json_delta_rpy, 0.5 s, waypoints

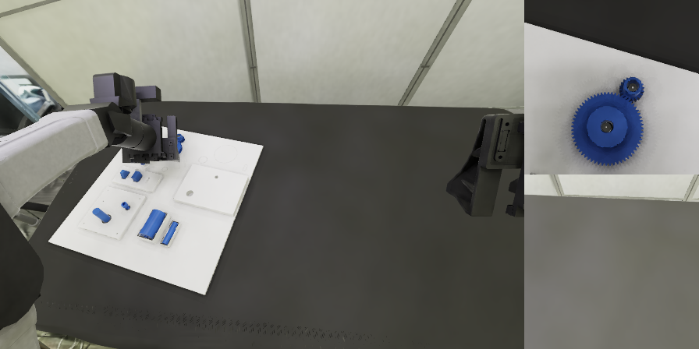R 338 -246 238, 76 1 -65, 2 -100 0, 73. L 538 302 41, 57 4 -82, 6 -100 -1, 74. Camera 161 7 526, 57 8 -82, 4 -100 -6

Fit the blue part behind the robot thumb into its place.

{"right": {"position": {"x": 0.0, "y": -0.1, "z": -0.1}, "rotation": {"roll": 0.0, "pitch": 0.1, "yaw": 0.0}}, "left": {"position": {"x": -192.4, "y": -23.0, "z": 60.1}, "rotation": {"roll": 0.9, "pitch": -18.1, "yaw": 5.4}}}
